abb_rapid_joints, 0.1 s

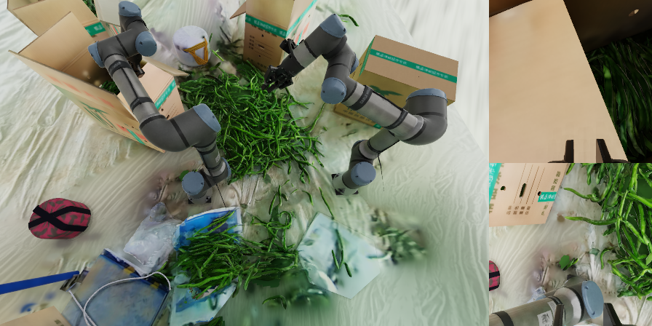R joints -24 -91 -73 -72 108 65, 293 83 557, -6 61 -79, 8 -78 -62, 33. L joints -60 -96 -71 -98 113 -100, 487 707 444, -12 38 -92, 76 63 16, 21. Camera -295 231 1208, 37 -5 -93, -6 -100 3
T_ROB_R: MoveAbsJ [-23.8,-90.9,-72.9,-72.0,107.9,65.5], vmax, fine, tool0;
T_ROB_R: g_MoveTo 33.4;
T_ROB_L: MoveAbsJ [-59.7,-96.1,-71.1,-97.8,112.8,-100.3], vmax, fine, tool0;
T_ROB_L: g_MoveTo 20.6;

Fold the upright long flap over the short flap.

T_ROB_R: g_MoveTo 33.1;
T_ROB_L: MoveAbsJ [-60.1,-95.1,-72.9,-96.4,111.3,-100.4], vmax, fine, tool0;
T_ROB_L: g_MoveTo 19.7;
